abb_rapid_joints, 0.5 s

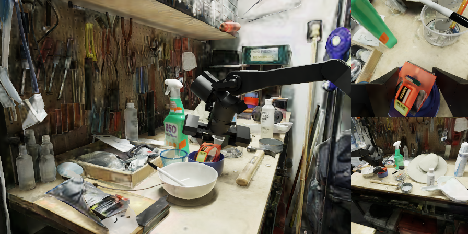R joints -12 135 127 -49 23 52, 551 -191 72, 39 -49 -78, -90 -38 -21, 55. Camera 323 474 290, 45 -87 -19, -89 -46 -1
MoveAbsJ [-12.5,135.0,126.6,-49.4,23.2,51.8], vmax, fine, tool0;
g_MoveTo 54.8;

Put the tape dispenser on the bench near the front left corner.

MoveAbsJ [-12.4,130.2,130.3,-54.5,23.0,51.9], vmax, fine, tool0;
g_MoveTo 35.8;
